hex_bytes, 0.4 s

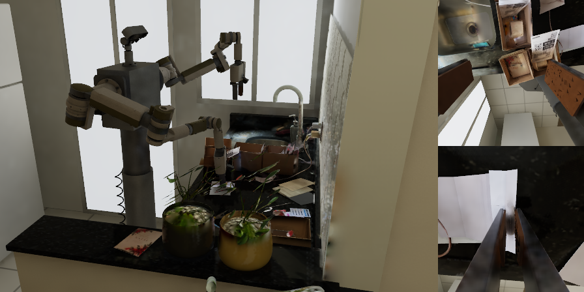R 19 812 1702, 9 100 0, -7 0 -100, 8. L 100 474 2082, 1 100 2, -35 2 -94, 84. Camera 872, 0 34 94, 100 0 0

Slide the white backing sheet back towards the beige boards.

8FD88E78B7E383280BFFF800800800800800800000
